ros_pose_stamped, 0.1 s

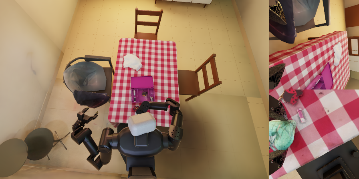R 219 -32 19, -1 0 -100, -82 58 0, 67. L 273 442 204, 75 -32 -57, -38 -92 1, 92. Camera 74 45 1368, 33 -1 -94, -1 -100 1
right_pose: {position: {x: 0.2187, y: -0.0320, z: 0.0193}, orientation: {x: 0.460, y: -0.888, z: 0.000, w: 0.003}}
right_gripper: {position: 0.0669}
left_pose: {position: {x: 0.2733, y: 0.4416, z: 0.2041}, orientation: {x: 0.871, y: -0.170, z: 0.452, w: 0.094}}
left_gripper: {position: 0.0924}

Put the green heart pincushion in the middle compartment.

right_pose: {position: {x: 0.2268, y: -0.0314, z: 0.0609}, orientation: {x: 0.456, y: -0.890, z: 0.000, w: -0.001}}
right_gripper: {position: 0.0538}
